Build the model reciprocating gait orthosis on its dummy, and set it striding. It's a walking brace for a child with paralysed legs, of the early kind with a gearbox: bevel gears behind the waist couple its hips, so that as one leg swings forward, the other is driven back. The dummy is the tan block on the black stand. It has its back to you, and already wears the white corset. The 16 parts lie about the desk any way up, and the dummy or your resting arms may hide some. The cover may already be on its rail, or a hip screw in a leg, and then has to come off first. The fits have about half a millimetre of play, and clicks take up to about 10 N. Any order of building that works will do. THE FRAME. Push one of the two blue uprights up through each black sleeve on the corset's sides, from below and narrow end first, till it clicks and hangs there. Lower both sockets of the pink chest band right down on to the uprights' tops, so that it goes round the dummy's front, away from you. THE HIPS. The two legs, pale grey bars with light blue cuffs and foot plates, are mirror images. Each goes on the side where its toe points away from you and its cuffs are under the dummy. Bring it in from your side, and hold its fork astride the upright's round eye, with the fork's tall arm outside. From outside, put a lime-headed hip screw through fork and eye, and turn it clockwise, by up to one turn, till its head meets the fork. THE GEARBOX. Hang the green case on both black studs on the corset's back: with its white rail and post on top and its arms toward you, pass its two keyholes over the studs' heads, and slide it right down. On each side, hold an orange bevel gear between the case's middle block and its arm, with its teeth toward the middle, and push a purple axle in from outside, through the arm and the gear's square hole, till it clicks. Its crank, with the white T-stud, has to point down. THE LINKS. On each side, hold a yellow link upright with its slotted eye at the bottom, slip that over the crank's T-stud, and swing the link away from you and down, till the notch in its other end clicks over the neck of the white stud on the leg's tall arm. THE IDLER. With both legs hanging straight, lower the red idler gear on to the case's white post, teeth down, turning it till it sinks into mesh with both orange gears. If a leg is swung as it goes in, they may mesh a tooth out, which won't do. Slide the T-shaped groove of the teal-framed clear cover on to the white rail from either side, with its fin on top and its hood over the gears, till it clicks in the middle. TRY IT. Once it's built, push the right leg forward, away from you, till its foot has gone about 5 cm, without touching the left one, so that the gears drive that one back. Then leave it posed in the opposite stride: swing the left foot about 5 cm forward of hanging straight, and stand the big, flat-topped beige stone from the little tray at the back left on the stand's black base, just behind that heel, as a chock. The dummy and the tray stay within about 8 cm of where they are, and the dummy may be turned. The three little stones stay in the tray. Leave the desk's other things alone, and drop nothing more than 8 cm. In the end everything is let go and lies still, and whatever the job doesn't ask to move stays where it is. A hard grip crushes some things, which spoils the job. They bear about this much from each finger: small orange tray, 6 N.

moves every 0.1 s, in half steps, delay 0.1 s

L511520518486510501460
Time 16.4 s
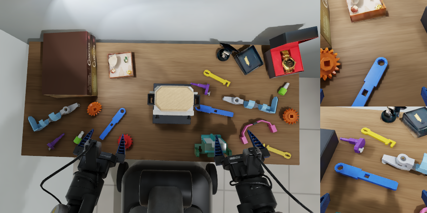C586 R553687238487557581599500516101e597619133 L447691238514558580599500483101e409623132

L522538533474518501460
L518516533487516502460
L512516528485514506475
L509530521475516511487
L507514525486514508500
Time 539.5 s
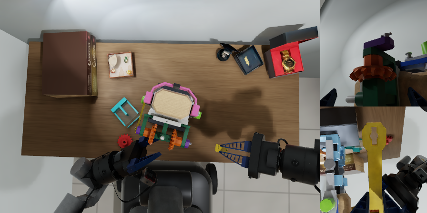C586 R531661228409539516481494402013e600631153 L495654233584460538515583554074e414645157

R420376515529512567490e436540471
R450396515523514552490e445530476
R474436509513510533490e464518486
R492476502505502512490e487506495
R497496501
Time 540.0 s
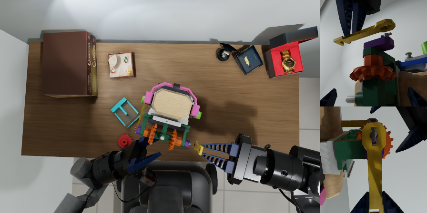C586 R519639231404497526474502404013e589639148 L495654233584460538515583554074e413645157

hold
hold
hold
L486510497511500513500
L471520490520500525500
L465520489524500530500
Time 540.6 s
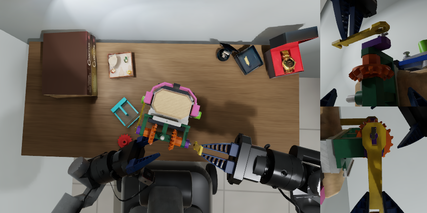C586 R519639231403498526474502404013e589639149 L492656232587465535507580560074e411643158

L466518487524502530500
L466514487525504528500
L467512488526504526500
L469510489527506525500
L472508489528508523500
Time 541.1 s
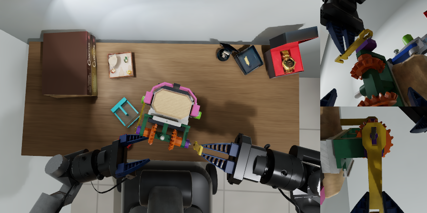C586 R519639231403498526474502404013e589639149 L484660229595481526491563577074e402637159

L474506490531510522500
L475502491529510521500
L475500491530512520500
L478498490531514518500
L479498493532514516500
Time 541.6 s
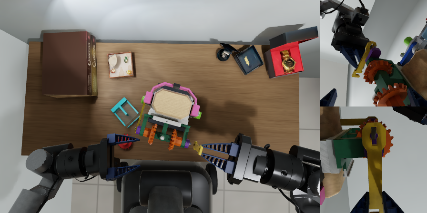C586 R519639231403498526474502404014e589639149 L478661225599494512491537592074e396632162

L482496492533514514500
L484494491533516512500
L484492491533516512500
L486492492534516510500
L489490491535518508500
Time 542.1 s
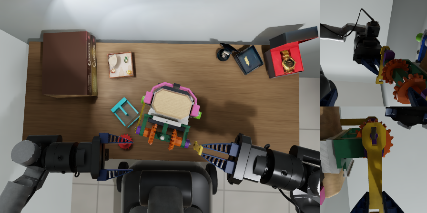C586 R519639231403498526474502404014e589639149 L473659222600503498502506600074e392630167

L491490492533518507500
L490488490533518507500
L493488489534520505500
L493490489532520504500
L493490492533518503500
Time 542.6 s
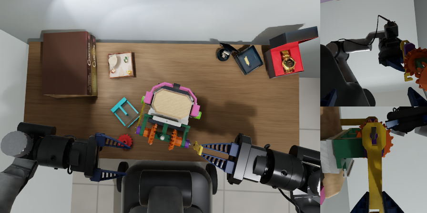C586 R519639231403498526474502404014e589639149 L471657219598512483520477595074e390628172

L494488490533518503500
L494488490533520503500
L494490490534520501500
L496490491534520501500
L496490491532520500500
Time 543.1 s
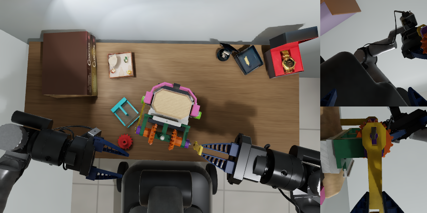C586 R519639231403498526474502404014e589639149 L469654216593520471536450579074e389627177

L495490493532520500500
L495490493532520500500
L497490494532520500500
L497492494532520500500e488480521
L498492495535520499500e485476522
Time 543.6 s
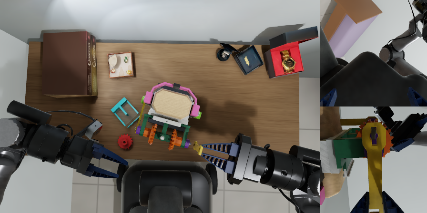C586 R519639231403498526474502404014e589639149 L468652214587530461548429553074e389625182

L498492495532520500500
L499492497532520500500
L499492497533520498500
L500492500533520498500
L502492501533520498500e488474521
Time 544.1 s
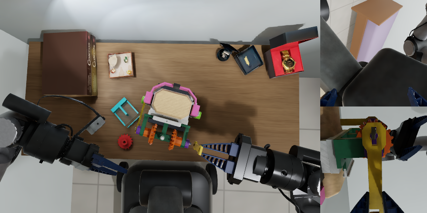C586 R519639231403498526474502404014e589639149 L467650213580541457553418520074e387622186

L502490504533518498500e485468522
L503492502532518500500
L507492504534520501500
L509490508535520499500
L510490510533520498500
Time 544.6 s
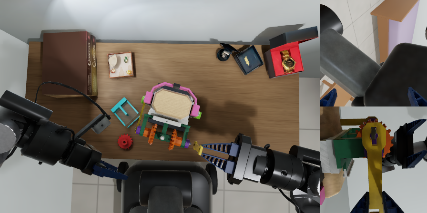C586 R519639231403498526474502404014e589639149 L469648214573554458553416484074e385617191

L512490511533518498500e497482521
L515488511533518498500e496478523
L515490511534520501500
L519488511535520499500
L523484513533520498500
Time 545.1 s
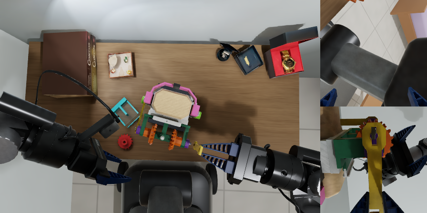C586 R519639231403498526474502404014e589639149 L472646217566566464546426451074e386614198

L526482515533520498500
L528482516534520496500
L532482513534520496500
L533480514533520498500
L538478515533520498500
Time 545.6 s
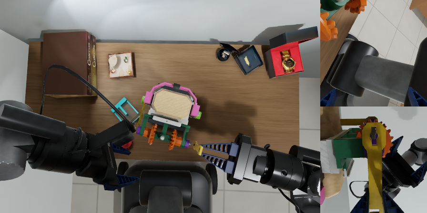C586 R519639231403498526474502404014e589639149 L479641221562574474534445424074e389613207

L539476516533520498500
L541474512533522498500
L543472513533522498500
L546472512533522498500
L549470512533522498500
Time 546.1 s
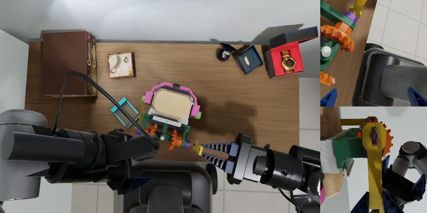C586 R519639231403498526474502404014e589639149 L489635225559580486518470406074e397610220

L552468509533522498500
L554468510533522498500
L532480504519514499500e527474534
L510494499504506500500e506484510
hold
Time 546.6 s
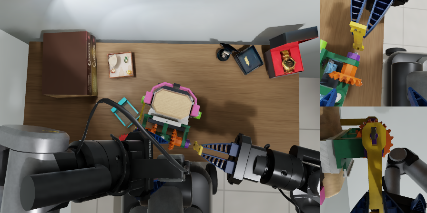C586 R519639231403498526474502404014e589639149 L498629227558581494504490401074e405605230

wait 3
R497502501
R495502502
R492502502500502500490
R492502502
R495500502
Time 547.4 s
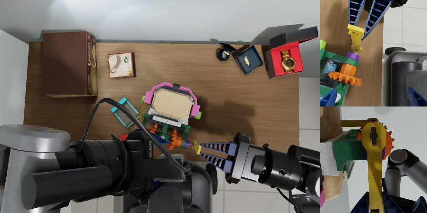C586 R518640232404498527473503404014e588639149 L499629227558581494504490401074e405605230

hold
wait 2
R497498501
R497498501502502501490
R496500500
R495500502
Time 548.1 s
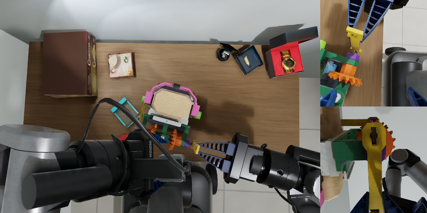C586 R517640232404497527473503404014e588640149 L499629227558581494504490401074e405605230

R493500501
R493500501
R492498502
R494498503
R496498502
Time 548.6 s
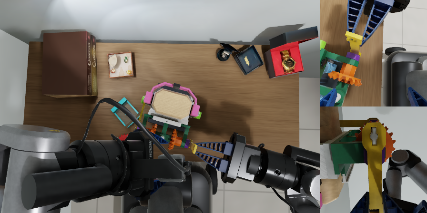C586 R515640232404498527473503404014e587640149 L499629227558581494504490401074e405605230

hold
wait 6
R498500499501500498490
R497500498504498498490
R495500497504498498490
R494502499505498496490
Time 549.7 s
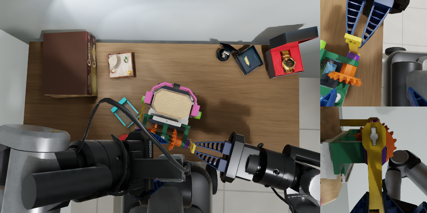C586 R515640232404498527473505404014e587640149 L499629227558581494504490401074e405605230

R498502503497500498490
R501500507487500502490
R502500508486500504490
R502500508486500504490
R502500508486500504490
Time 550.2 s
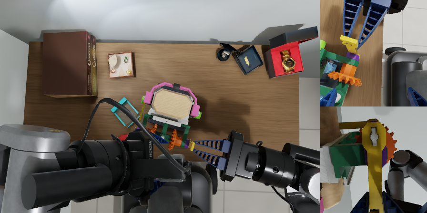C586 R515640234404499527473495404014e588640151 L499629227558581494504490401074e405605230

R504502509486500504490
R504502509485500506490
R504502509484500505490
R504502509485500503490
R502502508487500502490
